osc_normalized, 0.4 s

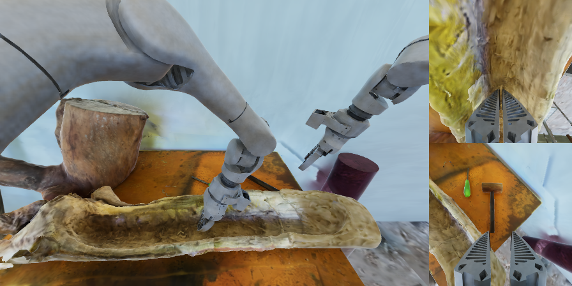R 380 -343 206, 31 17 -94, 74 -66 12, 60. L 216 67 42, -1 38 -93, -100 -7 -2, 5. Base. Camera -117 24 581, 87 -1 -50, -1 -100 1

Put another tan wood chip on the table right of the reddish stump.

[0.000, 0.000, 0.000, 0.000, 0.000, 0.000, -0.01, 0.006, -0.015, 0.029, -0.009, -0.002, -0.003, 0.96, 0.000, 0.000, 0.000]
